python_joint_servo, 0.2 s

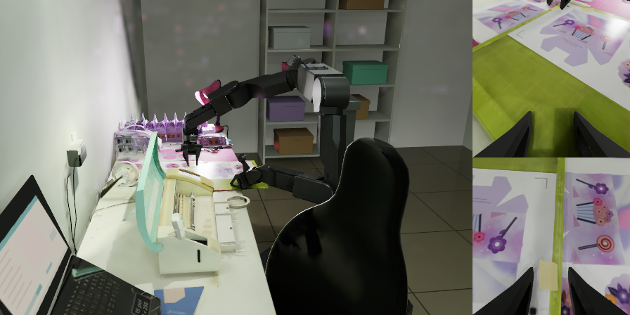R joints -67 29 101 -31 0 58 -51, 519 -261 27, -4 67 -74, 99 12 5, 38. L joints 1 -15 -45 99 10 -2 -29, 330 -42 16, 60 -63 -50, -73 -68 -2, 45. Camera 502 1789 805, -9 -94 -34, -100 9 0
right.servo_j([-1.176, 0.509, 1.771, -0.535, 0.005, 1.019, -0.889])
right.gripper.move(0.038)
left.servo_j([0.022, -0.254, -0.781, 1.728, 0.173, -0.035, -0.514])
left.gripper.move(0.045)

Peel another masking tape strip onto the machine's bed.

right.servo_j([-1.165, 0.497, 1.780, -0.512, 0.012, 1.020, -0.895])
left.servo_j([0.018, -0.261, -0.784, 1.715, 0.170, -0.035, -0.523])
